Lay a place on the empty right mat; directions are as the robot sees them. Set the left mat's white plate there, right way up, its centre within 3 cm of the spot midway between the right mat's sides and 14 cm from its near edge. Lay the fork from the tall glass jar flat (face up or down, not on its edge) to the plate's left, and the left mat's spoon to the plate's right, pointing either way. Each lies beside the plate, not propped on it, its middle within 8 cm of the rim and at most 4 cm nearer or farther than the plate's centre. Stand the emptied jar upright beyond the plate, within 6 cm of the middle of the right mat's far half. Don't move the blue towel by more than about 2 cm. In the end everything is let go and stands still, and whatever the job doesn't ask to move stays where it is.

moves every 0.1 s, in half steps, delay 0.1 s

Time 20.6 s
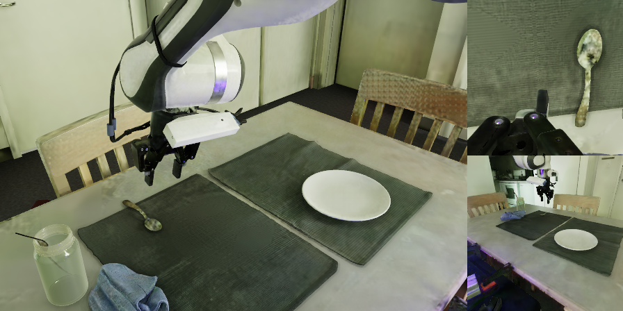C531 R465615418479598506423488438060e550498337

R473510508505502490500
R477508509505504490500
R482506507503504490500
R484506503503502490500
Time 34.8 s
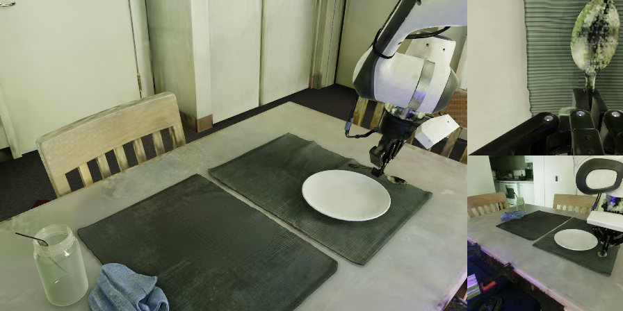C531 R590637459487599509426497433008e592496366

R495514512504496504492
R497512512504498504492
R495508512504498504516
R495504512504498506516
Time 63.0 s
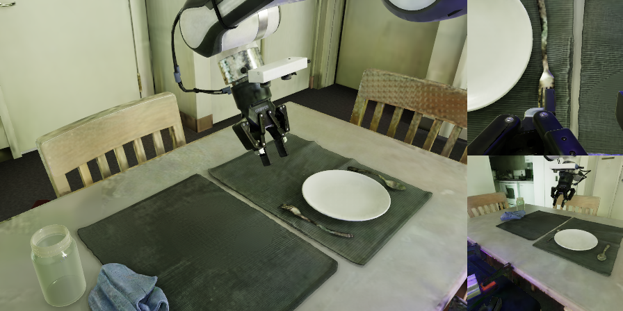C531 R523607425536586464431499428050e560505356

R444490459507496514500
R436492464507498514500
R420488461509498517500
R434488468507500514500
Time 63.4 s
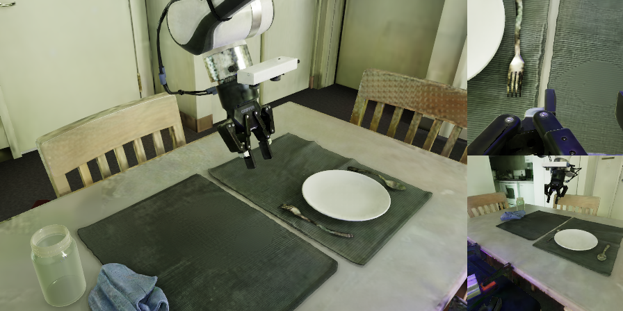C531 R514605419531590470435497424049e560499350

R428486466509500515509
R424484465509502515509
R414484463509500517507
R432486470507502514500
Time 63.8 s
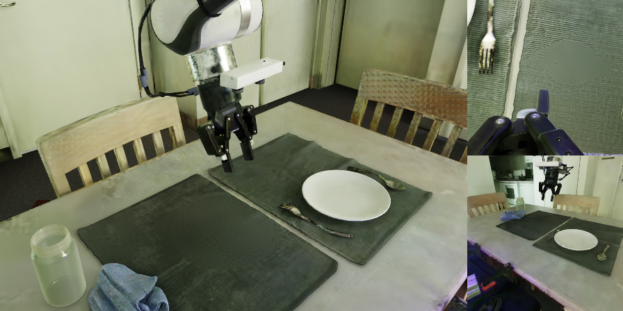C531 R504604414526593475437497423059e560496346

R428486470507500514500
R424486469507500514500
R414484465509500517500
R430486472507502512500
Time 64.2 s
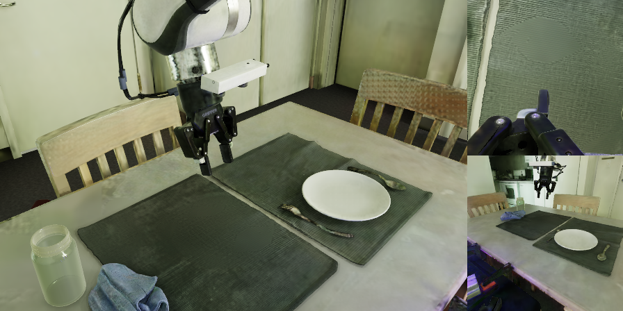C531 R493602409521596480439497421059e559494343

R428486470507502514508
R424484469507500514508
R414484467507500516507
R429486474505502512500
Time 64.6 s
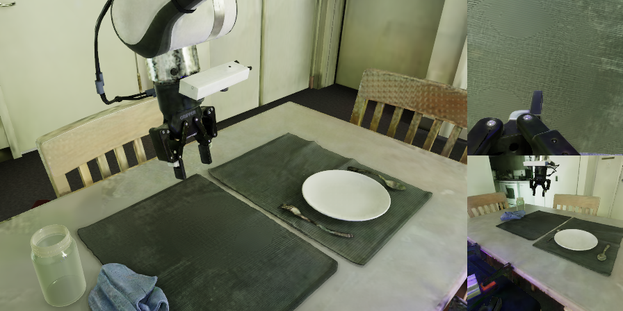C531 R483601404515598485441497420067e558492340

R428486472505502514505
R422486471507500514505
R412484467509500517500
R429486474505500512500
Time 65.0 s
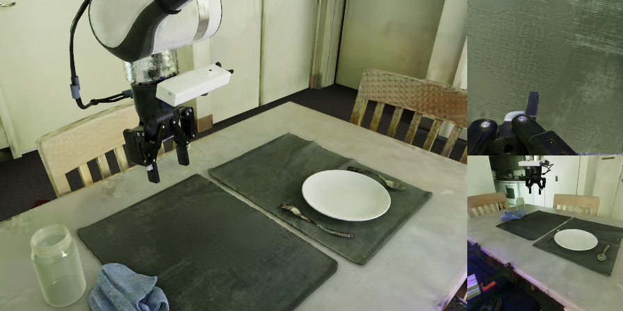C531 R472599399509599489442497418072e557492337

R428484472505500512500
R423484473507500514500
R412482473509500517500
R429486480507500512500
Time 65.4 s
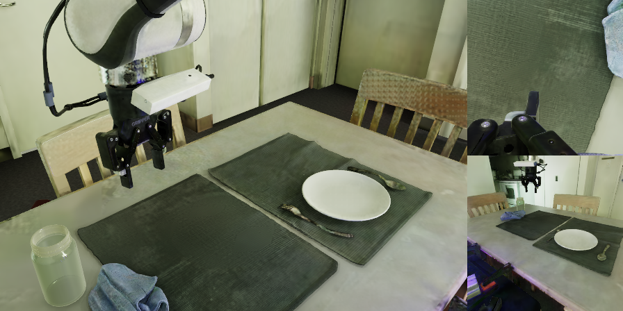C531 R463598394504600493444496417072e555492335

R425488477507500512509
R419492477509500513509
R407494476509500515507
R423498483507500510500
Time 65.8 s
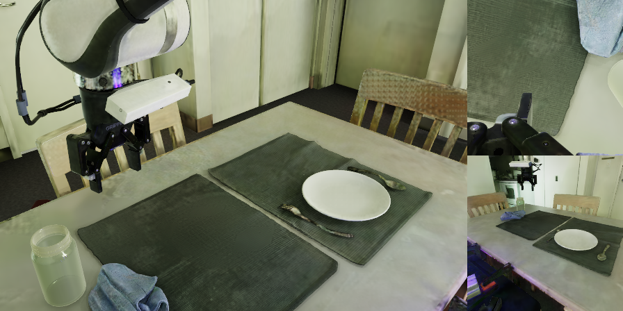C531 R452596387496600498446496416081e553492332

R419508485509498511500
R416516491509498511500
R414520493509500511500
R418522495509500511500
